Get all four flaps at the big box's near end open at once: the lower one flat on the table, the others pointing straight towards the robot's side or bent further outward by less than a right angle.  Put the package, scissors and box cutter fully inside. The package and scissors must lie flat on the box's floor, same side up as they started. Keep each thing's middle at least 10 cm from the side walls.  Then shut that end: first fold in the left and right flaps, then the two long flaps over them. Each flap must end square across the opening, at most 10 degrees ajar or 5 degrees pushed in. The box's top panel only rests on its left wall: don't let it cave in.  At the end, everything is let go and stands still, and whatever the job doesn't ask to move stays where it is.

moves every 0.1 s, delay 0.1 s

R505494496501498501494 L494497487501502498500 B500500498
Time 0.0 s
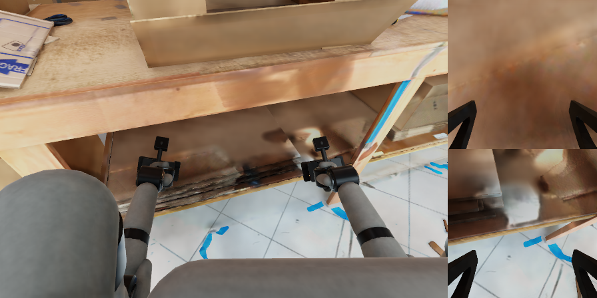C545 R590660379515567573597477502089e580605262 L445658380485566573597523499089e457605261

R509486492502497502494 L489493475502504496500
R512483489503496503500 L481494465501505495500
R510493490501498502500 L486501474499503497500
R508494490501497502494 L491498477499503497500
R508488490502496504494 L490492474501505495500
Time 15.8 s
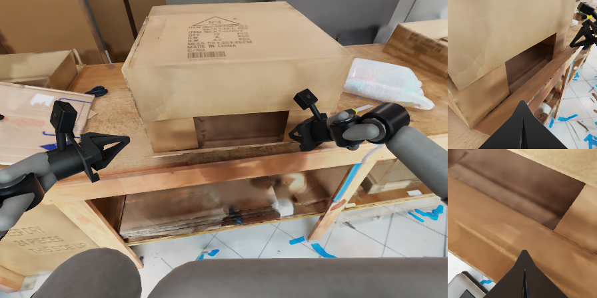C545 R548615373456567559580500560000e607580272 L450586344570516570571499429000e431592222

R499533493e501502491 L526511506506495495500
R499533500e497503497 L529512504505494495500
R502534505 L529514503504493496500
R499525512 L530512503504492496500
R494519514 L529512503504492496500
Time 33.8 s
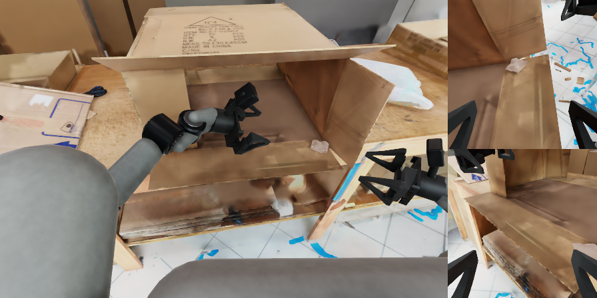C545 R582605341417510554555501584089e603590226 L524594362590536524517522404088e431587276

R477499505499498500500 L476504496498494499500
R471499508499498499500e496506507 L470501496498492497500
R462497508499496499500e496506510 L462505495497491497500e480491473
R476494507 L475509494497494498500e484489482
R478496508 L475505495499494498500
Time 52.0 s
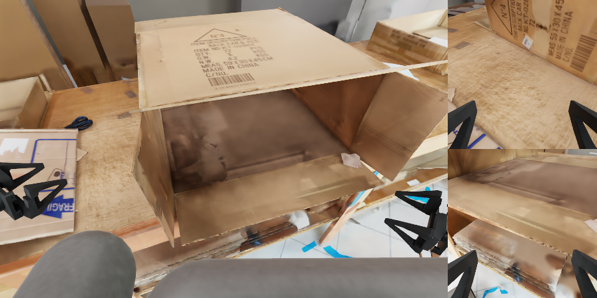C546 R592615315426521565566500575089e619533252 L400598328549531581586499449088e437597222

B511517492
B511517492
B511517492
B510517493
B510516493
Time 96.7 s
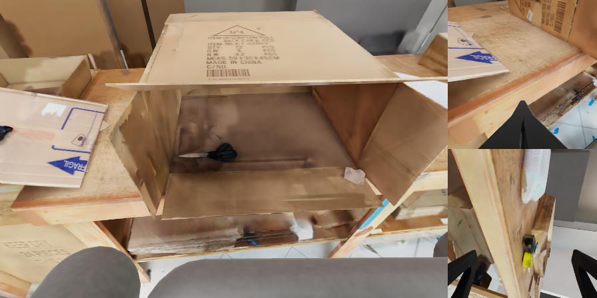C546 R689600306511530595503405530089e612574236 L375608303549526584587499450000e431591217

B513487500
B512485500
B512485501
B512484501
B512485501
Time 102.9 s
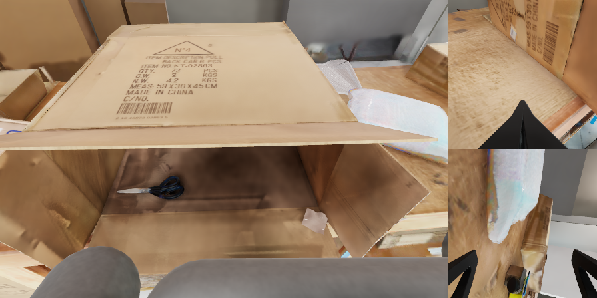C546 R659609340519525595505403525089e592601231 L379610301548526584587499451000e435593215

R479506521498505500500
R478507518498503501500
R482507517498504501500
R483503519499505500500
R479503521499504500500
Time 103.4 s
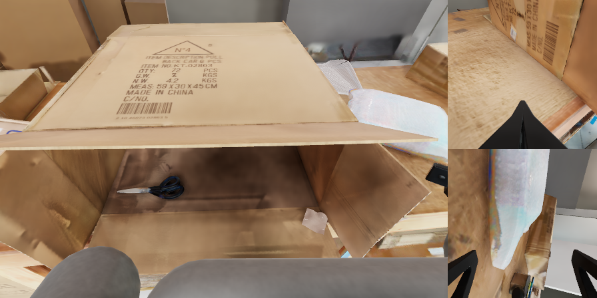C546 R651612348526528593507404527089e587604233 L379610301548526584587499451000e435593215

R490502510
R494501507
R493502508499502500500
R489502511499502500500
R492501509
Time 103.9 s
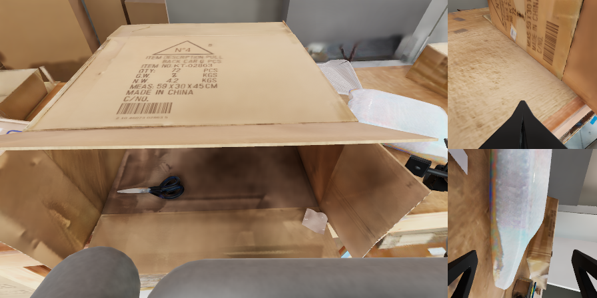C546 R644614355530528591509404527089e584607236 L379610301548526584587499451000e435593215

R495501506
R496500505499502500500
R495500505
R494500506
R496501505499501500500
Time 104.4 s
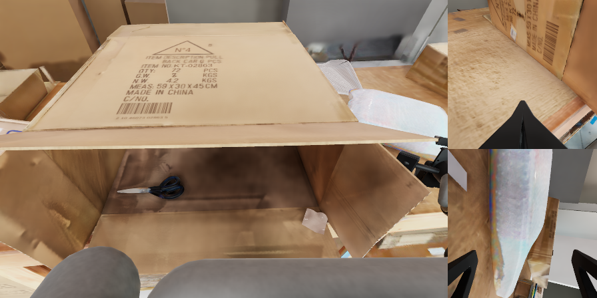C546 R641614358531528591509404527089e582608237 L379610301548526584587499451000e435593215

R498500503
R499499502
hold
hold
hold
hold
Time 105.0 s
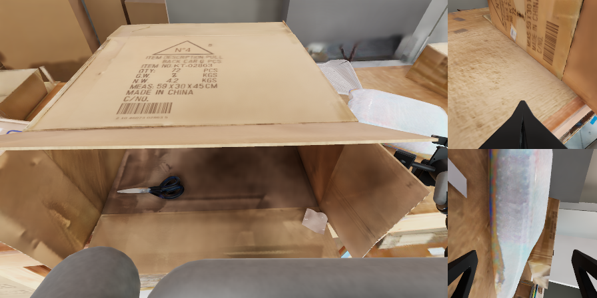C546 R640614359531529590510404527089e581608238 L379610301548526584587499451000e435593215

hold
hold
R503504509500504499500
R507509519500507500500
R507511524500507501500
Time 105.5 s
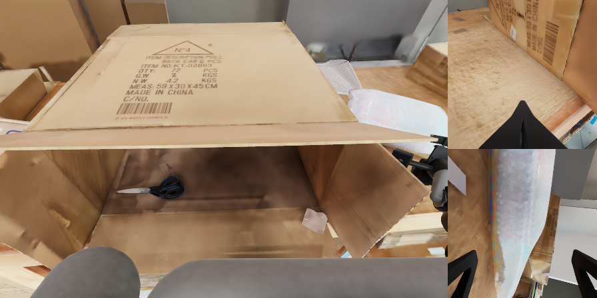C546 R641616361535530589510405528089e581608240 L379610301548526584587499451000e435593215

R510507520501507500500
R507503515501505499500
R505504511501504499500
R506504509501504500500
R505506509500503500500
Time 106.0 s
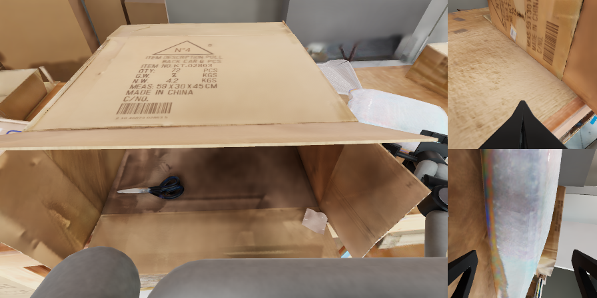C546 R644620369543530585513405527089e581608250 L379610301548526584587499451000e435593215

R503502506
R503502504501501500500
R503504504
R502506503
R502504503
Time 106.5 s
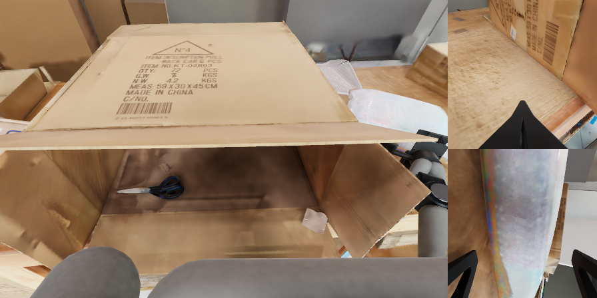C546 R645623372545530584514405526089e581607254 L379610301548526584587499451000e435593215

R503504503
R502504502
hold
hold
hold
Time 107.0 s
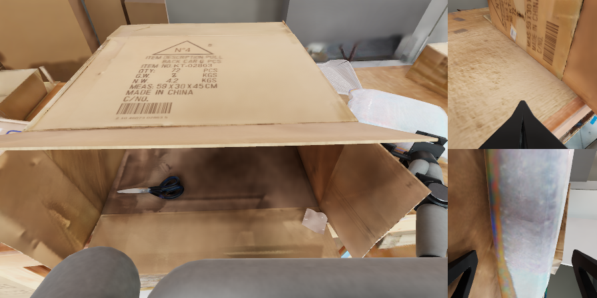C546 R646624373545530584514405526089e581606255 L379610301548526584587499451000e435593215

hold
hold
hold
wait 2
R503497492500494500500
R506495484500486500500
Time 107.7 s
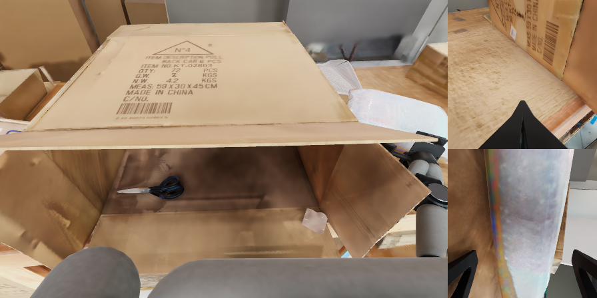C546 R645624373544529585514404526089e582606254 L379610301548526584587499451000e435593215

R512494475500484500500
R512494475500484499500
R508496479499484500500
R508496481499487500500
R508494485500490500500
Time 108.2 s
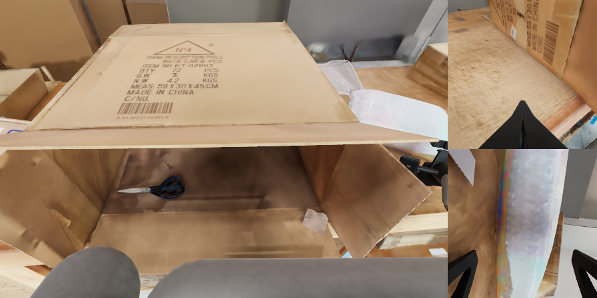C546 R649622363517530594504405529089e593602246 L379610301548526584587499451000e435593215

R504496492501494500500
R504496492501496500500
R503495492500495501500
R505495490500494501500
R505495491500495500500
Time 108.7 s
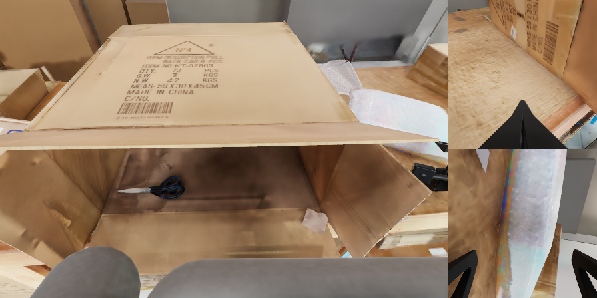C546 R650622360507530595501405530089e598598245 L379610301548526584587499451000e435593215

R504495492501495500500
R504494492501495500500
R504495495501497501500
R503494498
R502495499
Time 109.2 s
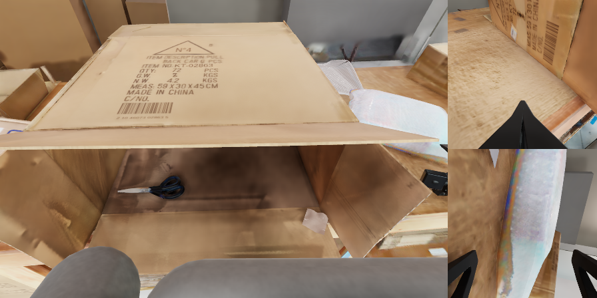C546 R651622357501530595499405530089e601595245 L379610301548526584587499451000e435593215

R500495500
R500495500
R500495500
R500496500
R501497500
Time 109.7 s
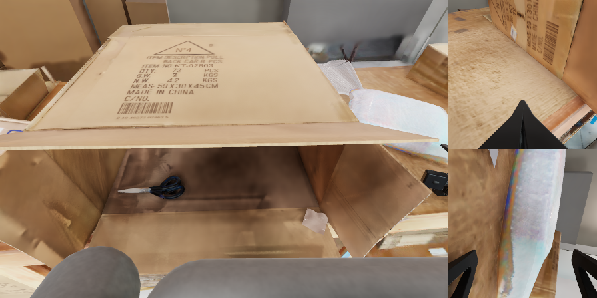C546 R651622357500530595500405530089e602595244 L379610301548526584587499451000e435593215

R501498500
R500498500
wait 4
B502495495
B504491490
B506487486
B508485483
B509484483
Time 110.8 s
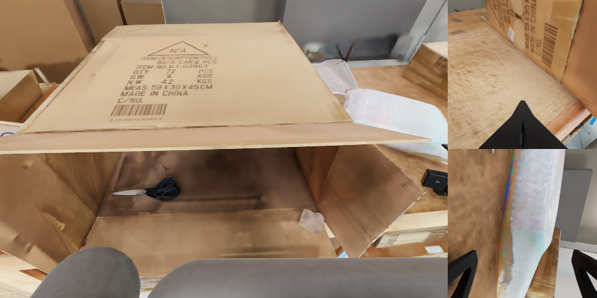C545 R654618352504530595501404530089e600592242 L379607307551526582585499447000e432590219

B509484483
B509484483
B509484483
B509484483
B509484483
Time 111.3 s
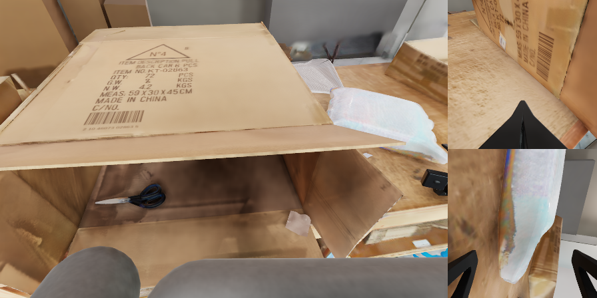C546 R653621357502530596501404530089e601595245 L379610306550526583586499449000e434593218

B507488488
B504492493
hold
hold
hold
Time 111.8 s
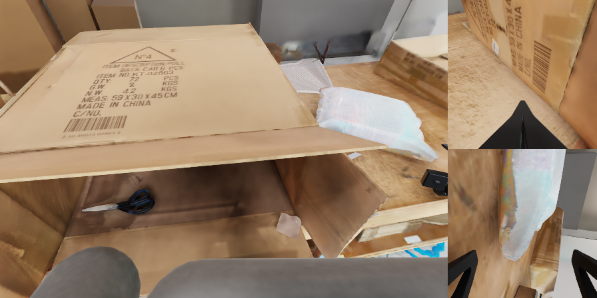C545 R650618363500530596500404530089e601591251 L378606305547526584587499451000e435589220

hold
R502502510
R504506520
R503508527
R504505526
R505501523
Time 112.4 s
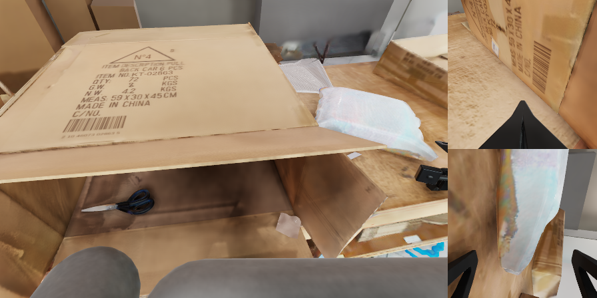C545 R651620370499529596501404529089e603589258 L378607305547526584587499451000e435589220

R503499520
R502499512
R501500510
R501503509
R500503510
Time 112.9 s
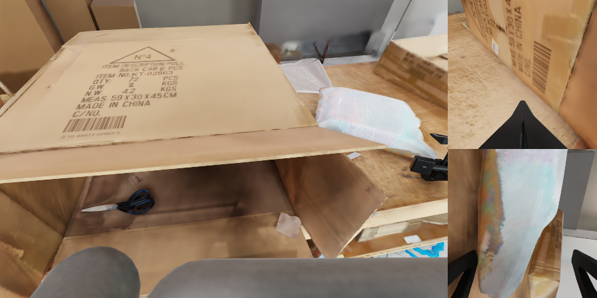C545 R652621378499528596501404528089e605584267 L378606305547526584587499451000e435589220

R501500507
R500500506
R500503506
R500503508
R500501509
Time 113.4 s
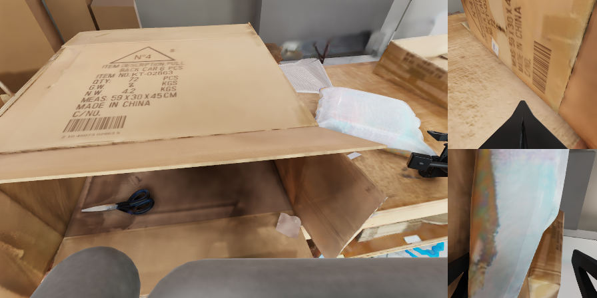C545 R653621381500528596501404529089e605581272 L378606305547526584587499451000e435589220

R499500507
R498501503
R498503501
R498504500
R498504500
R498504500
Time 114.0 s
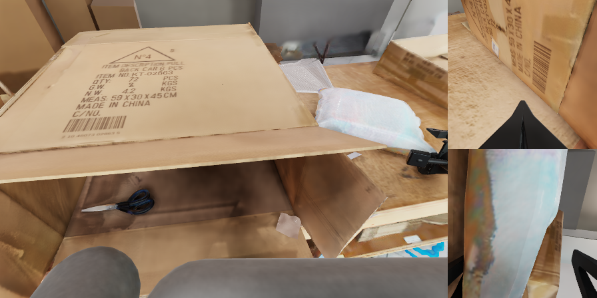C545 R653620382500528596500404528089e605579274 L378606305547526584587499451000e435589220

R499502500
hold
hold
hold
R500499500499500499460
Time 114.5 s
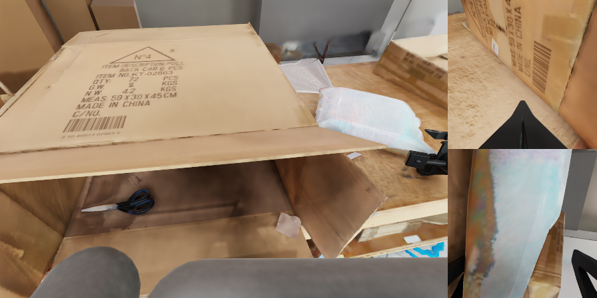C545 R653621382500529596500404529089e605579274 L378606305547526584587499451000e435589220

R500499500499500499460
R500499500500500499460
R500497500500500500460
R500499500500500500460
R499498500500500500460
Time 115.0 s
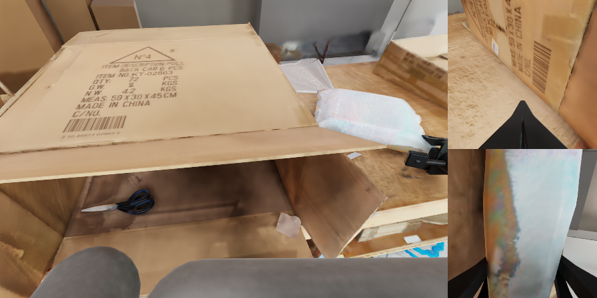C545 R653621383500529596499404529050e605580274 L378606305548526584587499451000e435589220

R500498500500500500460
hold
hold
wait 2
R499498492501502500490
R497496485502503500490
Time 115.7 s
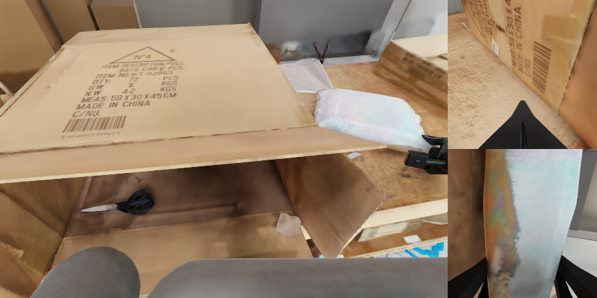C545 R652620382501529596498404529049e604582271 L378606305547526584587499451000e435589220

R496498479503504500490
R497500478503505501490
R496499480503507501490
R494498481503508501490
R492497482502510501490
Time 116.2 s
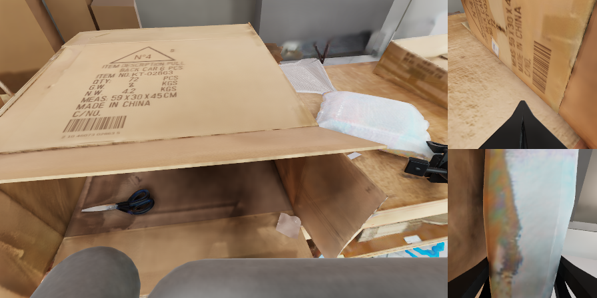C545 R650620374508526596500403526048e600592258 L378606305547526584587499451000e435589220

R492498482502512501490
R493499483502512501490
R495499484501510500490
R498496487501509499490
R501496492500506499490
